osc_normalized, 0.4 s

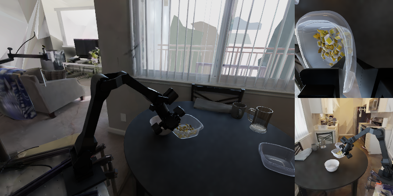R 467 -26 134, 50 -11 -86, -84 19 -51, 11. Camera -36 -511 617, 52 75 -41, 83 -56 0

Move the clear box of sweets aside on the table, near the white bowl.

[-0.028, 0.008, 0.046, 0.001, 0.002, 0.006, 0.79]
